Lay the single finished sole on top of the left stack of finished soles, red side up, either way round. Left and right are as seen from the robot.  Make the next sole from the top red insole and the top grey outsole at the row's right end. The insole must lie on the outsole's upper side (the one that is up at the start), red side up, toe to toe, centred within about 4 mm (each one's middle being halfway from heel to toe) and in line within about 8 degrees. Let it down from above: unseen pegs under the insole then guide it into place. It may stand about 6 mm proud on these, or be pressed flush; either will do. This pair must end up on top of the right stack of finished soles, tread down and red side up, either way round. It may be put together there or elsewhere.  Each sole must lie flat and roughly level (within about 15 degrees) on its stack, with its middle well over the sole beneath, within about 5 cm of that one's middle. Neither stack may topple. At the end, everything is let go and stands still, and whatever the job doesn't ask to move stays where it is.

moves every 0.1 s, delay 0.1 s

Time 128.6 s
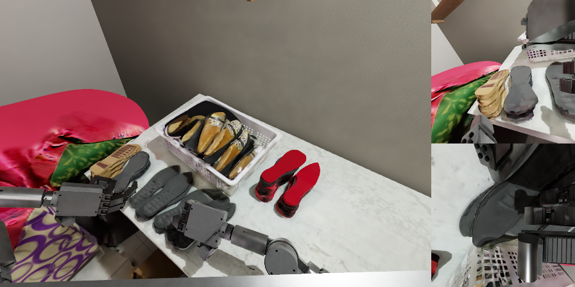C546 R486672320508593536567522429045e581632239 L400654345465548581593509535129e386628259 E500545

hold
R500493499
R500485498
R495476490500500500506
R491470482
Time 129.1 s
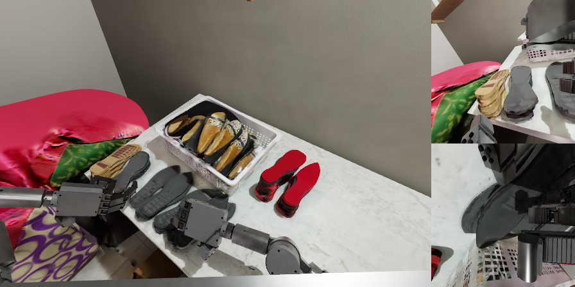C546 R485667318508593536567521429043e577631235 L400654345465548581593509535129e386628259 E500545

R492476484
R494483489
R497492495
R499498499
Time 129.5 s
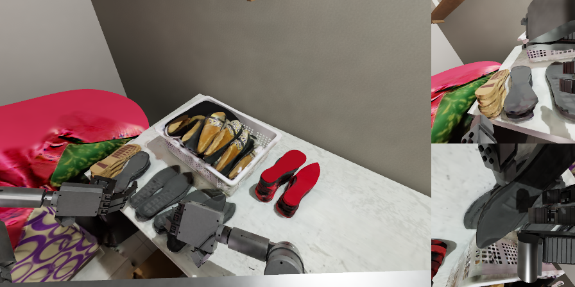C546 R483660313508593536567522429043e571628227 L400654345465548581593509535129e386628259 E500545

hold
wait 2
R505498496
R510496491
R520494483500501501500
